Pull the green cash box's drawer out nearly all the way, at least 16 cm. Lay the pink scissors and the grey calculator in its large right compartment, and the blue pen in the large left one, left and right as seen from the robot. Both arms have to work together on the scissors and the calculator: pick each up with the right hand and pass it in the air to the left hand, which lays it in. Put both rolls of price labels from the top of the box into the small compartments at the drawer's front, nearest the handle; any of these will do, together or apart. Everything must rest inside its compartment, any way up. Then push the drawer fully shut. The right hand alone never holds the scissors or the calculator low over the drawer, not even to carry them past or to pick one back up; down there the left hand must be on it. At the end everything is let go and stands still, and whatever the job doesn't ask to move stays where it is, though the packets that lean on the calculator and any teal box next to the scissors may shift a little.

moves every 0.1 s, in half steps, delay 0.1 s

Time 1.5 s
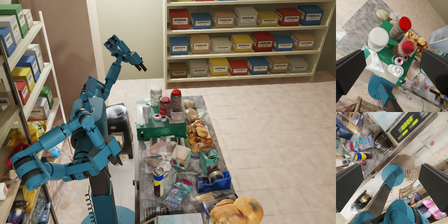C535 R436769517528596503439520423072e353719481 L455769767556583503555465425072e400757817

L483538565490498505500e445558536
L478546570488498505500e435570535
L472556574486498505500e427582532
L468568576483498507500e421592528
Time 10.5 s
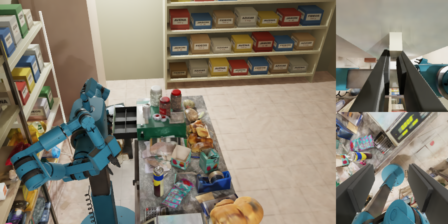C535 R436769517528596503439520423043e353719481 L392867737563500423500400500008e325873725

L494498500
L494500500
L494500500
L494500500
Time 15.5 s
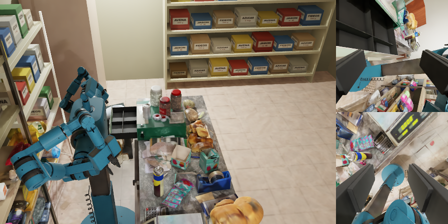C535 R436769517528596503439520423043e353719481 L380833763560538430489417445072e299843766

L520498520519518492500e519486556
L528496524523522490500e526482570
L534494529527528488500e535476581
L544494532531534485500e548470594
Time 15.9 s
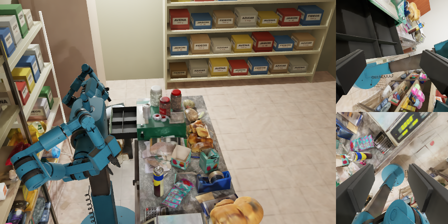C535 R436769517528596503439520423043e353719481 L385833767552546428475428436072e304840777

L551490532536538483500e558464601
L559488533538542481500e570454604
L566484530540546479500e582446605
L572480526542550477500e594436604
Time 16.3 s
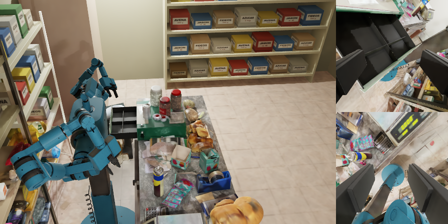C535 R436769517528596503439520423043e353719481 L396830774539559429446452431072e317831799

L580478523542556477500e606428599
L585476515542558477500e619420590
L590472505542560475500e624414577
L591470498542562475500e629408561
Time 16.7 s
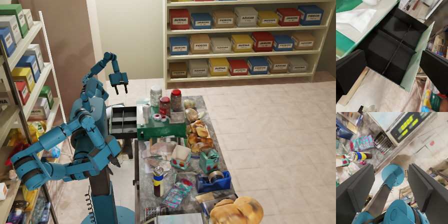C535 R436769517528596503439520423043e353719481 L411827778525573436418480446072e336818817

L593468490542566477500e641402548
L594468482542566479500e644400532
L591468471540566479500e637402513
L591468463538568481500e639400498
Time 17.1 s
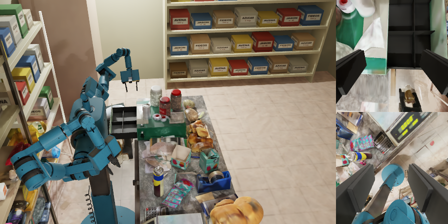C535 R436769517528596503439520423043e353719481 L433819776511589455401510497072e368796827

L586472455538566483500e634404483
L580474451535564485500e625408470
L571476448531560489500e614416459
L567478443531558489500e606422451
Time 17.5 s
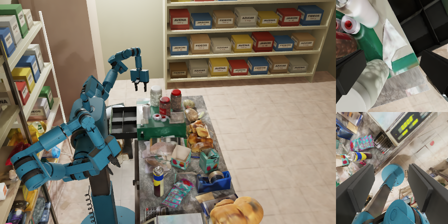C535 R436769517528596503439520423043e353719481 L451814766505597476414517548072e395776823

L559482443529554490500e595430446
L549484446527548492500e583440445
L542488449523542494500e569448448
L534492455518536496500e556458451
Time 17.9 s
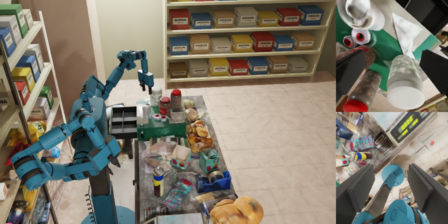C535 R436769517528596503439520423043e353719481 L462810755506600494440509579072e414762813

L525494464514528497500e544468459
L518494473510520497500e531476468
L511496485508512499500e518486481
L505498492504506500500e509494491
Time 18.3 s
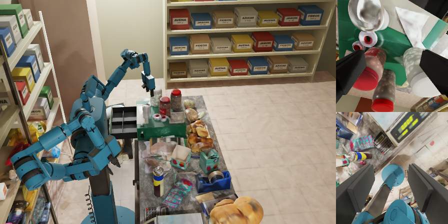C535 R436769517528596503439520423043e353719481 L467809749508600501455503589072e421756806

hold
hold
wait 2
L516526475501498506500e530500476
L551586422506498523500e595504420
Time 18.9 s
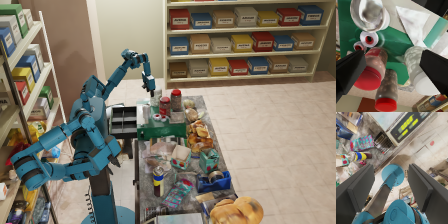C535 R436769517528596503439520423043e353719481 L469809747508600503457501590072e425756802

L566640383511498533500e637518371
L544626401512498525500e610526385
L514560455507500511500e549516446
L503512490
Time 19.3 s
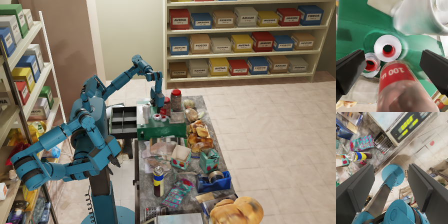C535 R436769517528596503439520423043e353719481 L478831728491599509457488589072e444758784

hold
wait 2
L500512500
L502522500
L502520500
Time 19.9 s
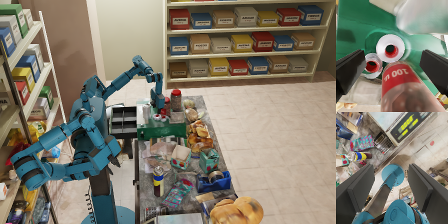C535 R436769517528596503439520423043e353719481 L479833728491599509457488589072e446759783

L500520500
L500522500
L498522502
L498520502
